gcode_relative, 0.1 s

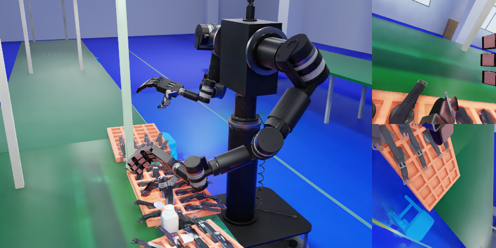R 351 -469 269, 92 2 -38, 2 -100 0, 117, tips -37 84 167, 68 210 227, 65 238 202, 65 257 170. L 582 193 119, 2 -57 -82, -79 49 -36, 91, tips -31 -96 156, 7 -189 193, 0 -215 170, -1 -232 139. Camera 940 1680 945, -32 -88 -34, -94 34 0

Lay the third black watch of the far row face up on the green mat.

T2 G91 G1 X0.5 Y0.1 Z0.5 A0.0 B0.0 C0.0 S90.3
